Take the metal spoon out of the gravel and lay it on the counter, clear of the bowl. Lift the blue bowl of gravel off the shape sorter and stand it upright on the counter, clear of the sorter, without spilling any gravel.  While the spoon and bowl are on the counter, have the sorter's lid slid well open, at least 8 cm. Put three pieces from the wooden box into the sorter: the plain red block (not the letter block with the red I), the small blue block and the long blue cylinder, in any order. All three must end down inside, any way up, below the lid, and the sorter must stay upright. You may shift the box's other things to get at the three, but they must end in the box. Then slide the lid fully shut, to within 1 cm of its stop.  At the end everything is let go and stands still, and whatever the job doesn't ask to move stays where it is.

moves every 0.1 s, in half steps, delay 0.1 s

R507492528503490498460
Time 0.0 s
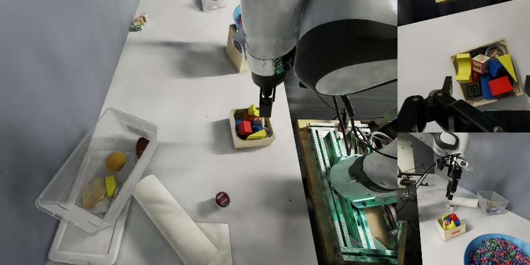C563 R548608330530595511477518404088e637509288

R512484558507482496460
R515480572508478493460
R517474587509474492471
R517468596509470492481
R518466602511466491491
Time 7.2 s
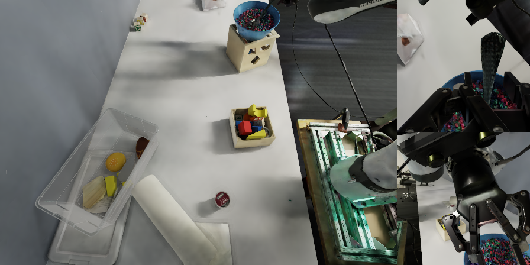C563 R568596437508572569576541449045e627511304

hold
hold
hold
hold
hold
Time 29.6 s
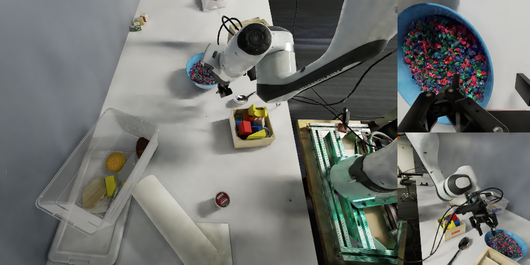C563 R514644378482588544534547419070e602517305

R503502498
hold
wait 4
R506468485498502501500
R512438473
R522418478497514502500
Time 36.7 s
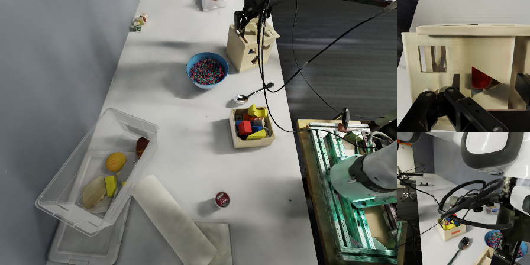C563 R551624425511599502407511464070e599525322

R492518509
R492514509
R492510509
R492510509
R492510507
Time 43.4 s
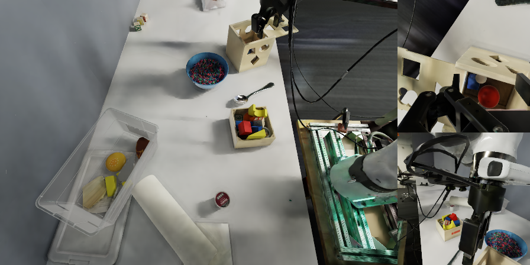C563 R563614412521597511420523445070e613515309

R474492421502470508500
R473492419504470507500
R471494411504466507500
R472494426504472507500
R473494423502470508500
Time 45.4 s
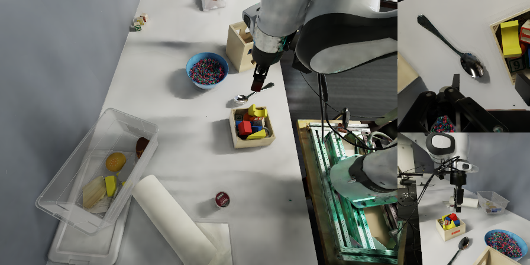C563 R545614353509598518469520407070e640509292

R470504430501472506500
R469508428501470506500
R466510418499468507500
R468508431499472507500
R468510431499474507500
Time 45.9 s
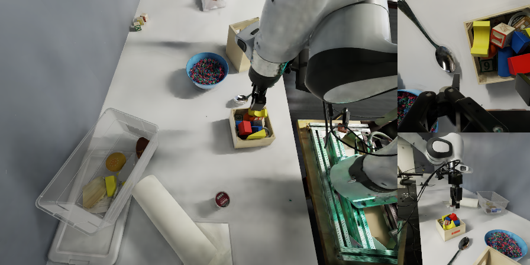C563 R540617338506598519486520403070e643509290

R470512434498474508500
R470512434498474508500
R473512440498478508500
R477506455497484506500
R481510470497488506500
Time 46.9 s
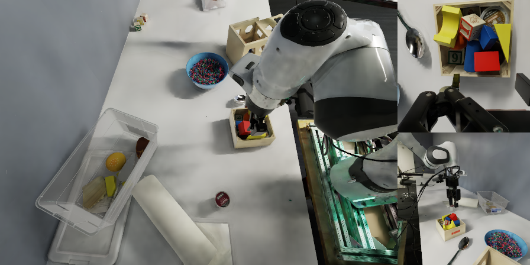C563 R536622324502598520503520402070e643509290

R478522489498494505500
R479520491497494504500
R481514495497494504500
R480508497497496504500
R480504497498496505500
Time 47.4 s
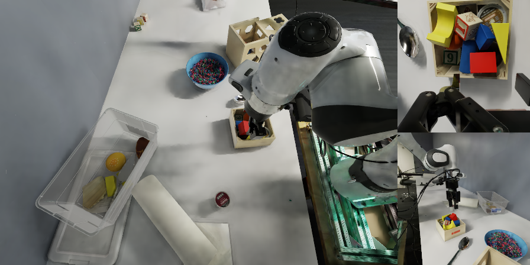C563 R536626323501598520504520402070e641509290

R480502497498496505500
R481500499
R486502499
R490502499
R495502498
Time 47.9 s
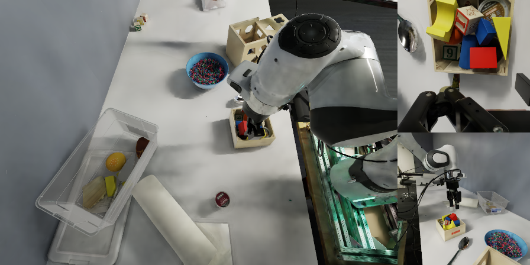C563 R534626323499598520506520402070e640509290

hold
hold
hold
hold
hold
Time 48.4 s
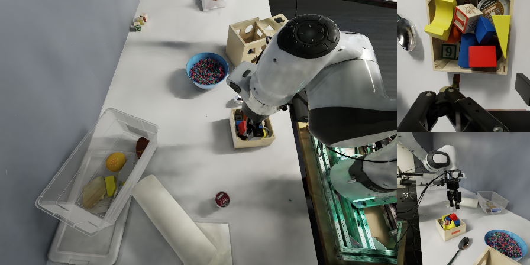C563 R534626322498598519506519402070e640509290

hold
hold
R499514503500502500477
R498530505500502500477
R499532507500502500481
R501540506500502500491
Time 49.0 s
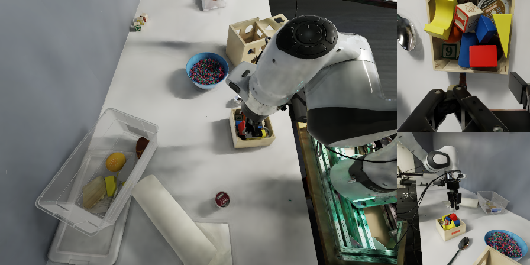C563 R533627323498598519506519402052e639509290

R504540507
R506538506
R507528505
R507524505
R507522505
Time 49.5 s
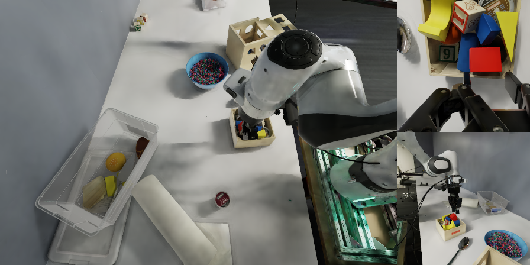C563 R533633324499598518505518402047e634509291

R506522506
R507524508
R507524508
R508520507
R507514505
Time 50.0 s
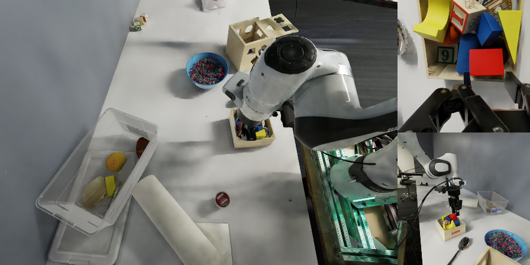C563 R533636324498598518505518402047e632509291

R507510505
R507506505
R507504505
R507504505
R507504505
R507502505
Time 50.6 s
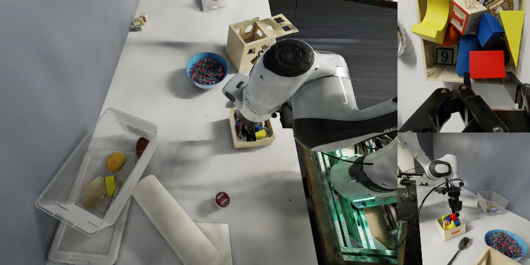C563 R533638324499598518506518402047e631509291

R505500502
hold
R500496496
R500496496
R500496496
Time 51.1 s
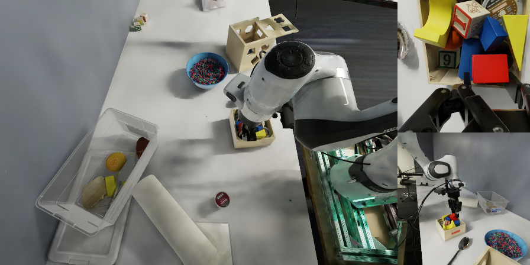C563 R534638325499598519505519402047e631509291

R501496497
hold
hold
hold
hold
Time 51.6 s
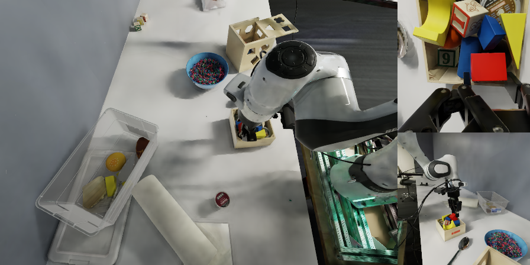C563 R533638325498598519505519402047e631509291

hold
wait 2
R500500500501500497460
R500500500501500497460
R500500500501500497460
R500500500501500497462
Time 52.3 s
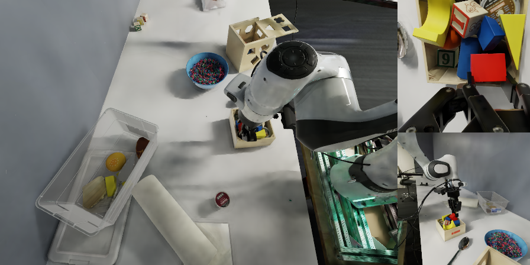C563 R534638325498598519505519402039e632509291

R501500502501500497462
R500500500499500498462
hold
hold
hold
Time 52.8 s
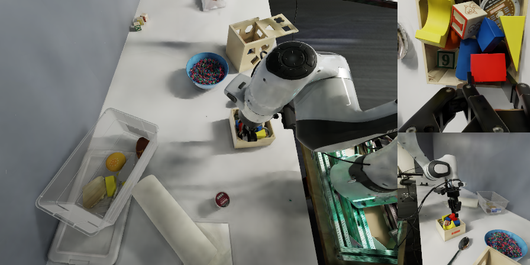C563 R534638325499598519505519402039e632509291

hold
R497478499
R498458497
R497438499498504501490
R500426500498506501490
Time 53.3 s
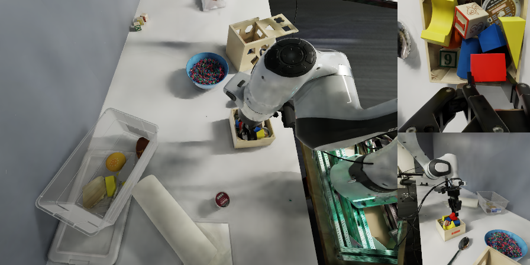C563 R534636325500598520505520402039e632509291

R504436516495516503490
R509450529493524504490
R513464552491538505490
R515472572491548505490
R517476582491554505490
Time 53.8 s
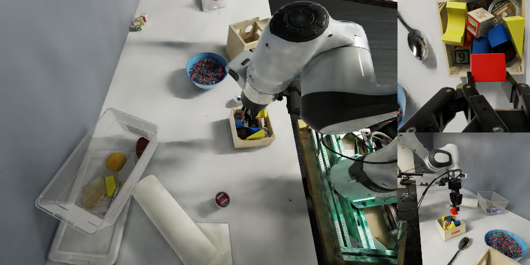C563 R535625330501598519492519402039e638509291

R514478586491556505490
R512480587491556505490
R508484587490558503490
R506488588490558503490
R504490589490558503490
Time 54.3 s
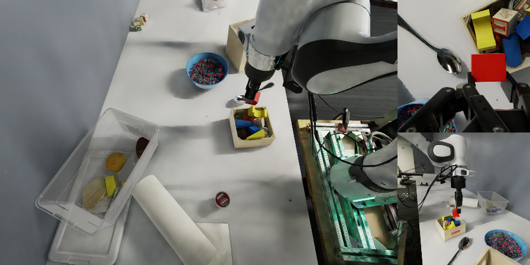C563 R539620347504599514460514410039e637509292

R504492592490558503490
R504494592490558503490
R503494595490558503490
R503496595490558503490
R503496595490558503490
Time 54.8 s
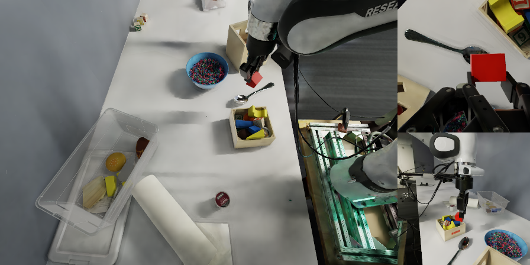C563 R542616363505600508430509429039e632509295

R503496595490558503490
R503496595490558503490
R502496598490558503490
R502496598490558503490
R501496600490558503490
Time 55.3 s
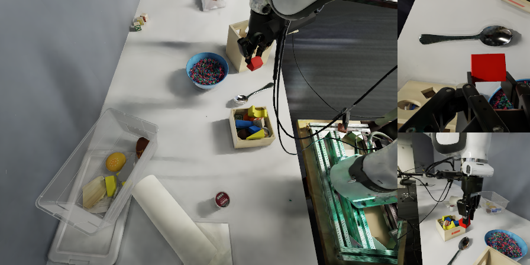C563 R545614380505600501410505457039e624510300

R501496600490558503490
R501496600490558503490
R501496600490558503490
R501496603490556503490
R501498603490556503490
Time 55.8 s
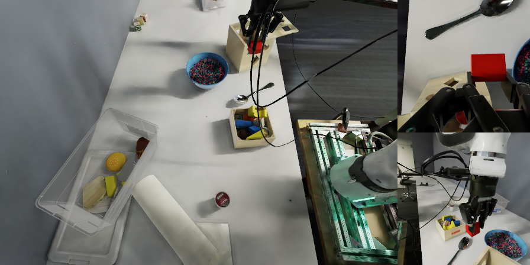C563 R548611396502600495400501491039e616513307

R502498605490558503490
R501500603492556502490
R501500596492552502490
R497502580494542501490
R495504569494536501490
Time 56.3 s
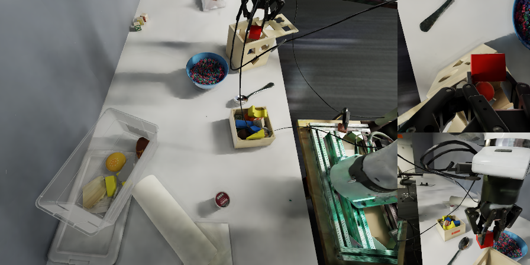C563 R550609412498600491403500524039e608518315

R494506559494530501490
R494506551495526503490
R496506546495522503490
R498508540497520502490
R497508531497514502490
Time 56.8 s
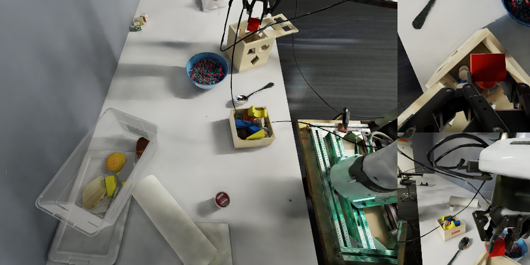C563 R551608420496599489408501539039e604522320

R497514527497512504490
R496518525497512504490
R499522526497512504490
R499522526497512504490
R498518522497510504490
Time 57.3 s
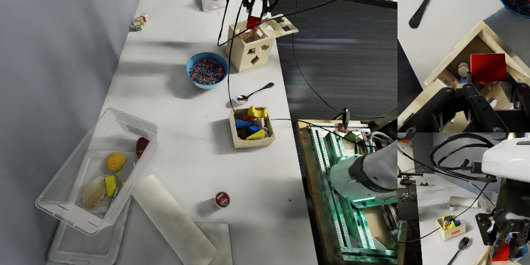C563 R551608423496599489410501544039e603523322

R496514518497508504490
R497512515497506504490
R496510514497504504490
R496510514
R498510513
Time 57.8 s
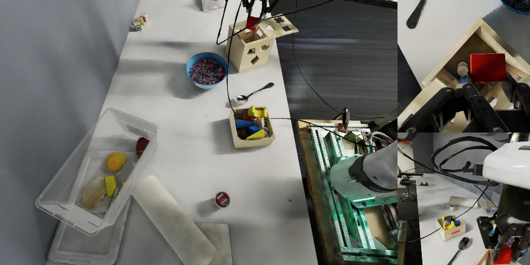C563 R551609424495599488411501546039e602524323

R498508508
R497504504
hold
hold
R498498497
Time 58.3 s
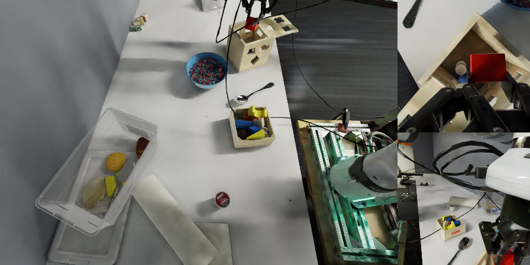C563 R551611426494599487412501547039e601526325

R501498497
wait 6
R503520496
R502542495
R502572495
R502594499
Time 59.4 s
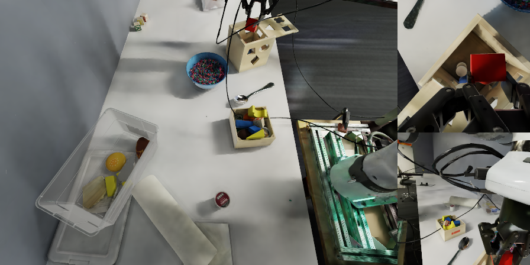C563 R551613425494599486411501546039e601526325

R500580504
R499582507
R498576508
R498574508
R499558507
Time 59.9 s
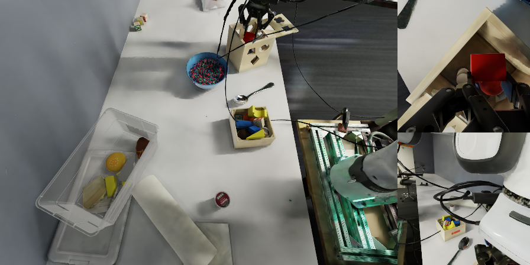C563 R551626424495599485411502546039e599528326

R499552507
R498544508
R498540508
R498538508
R500536509
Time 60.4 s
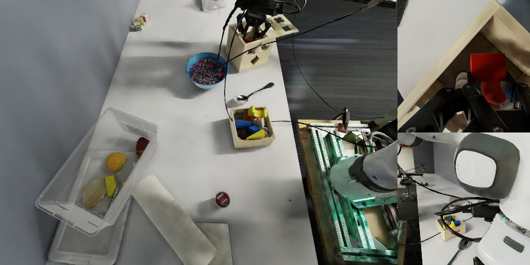C563 R551634424495599485411502546039e597530328

R500534509
R500532509
R500530509
R498528508
R498522508
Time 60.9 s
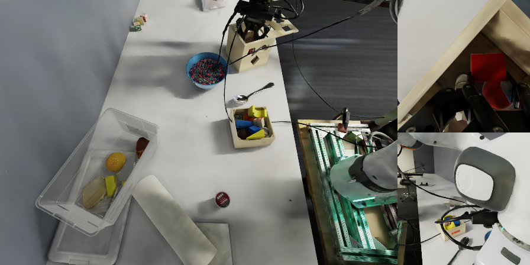C563 R551638424494599485411502546039e596531329

R498518508
R499514507
R500512509
R501510506
R500506504
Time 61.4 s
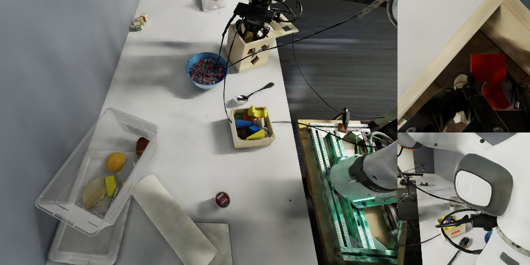C563 R551640425494599487411501546039e596531329

hold
hold
hold
hold
R499498498500500500514
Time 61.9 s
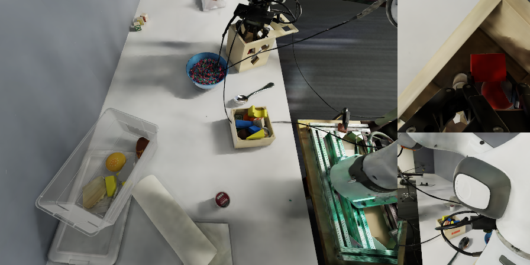C563 R551641425494599487411500547039e596531329

R499498498500500500509
R499498498500500500509
R499496498
R499464498
R499432498
